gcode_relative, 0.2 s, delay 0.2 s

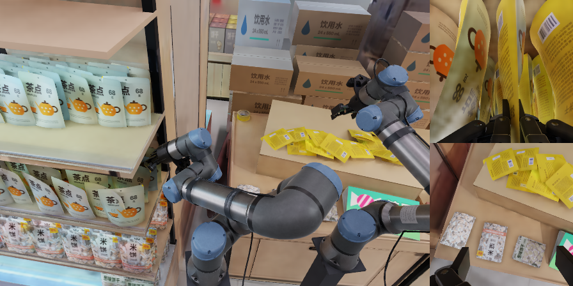R 372 -331 535, 50 1 -87, 1 -100 -1, 87. L 321 499 386, 30 72 -63, -93 38 -1, 7. Camera -501 368 1165, 76 -14 -64, -14 -99 5

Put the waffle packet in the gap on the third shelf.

T2 G91 G1 X1.8 Y4.2 Z-3.0 A0.0 B0.0 C0.0 S6.8
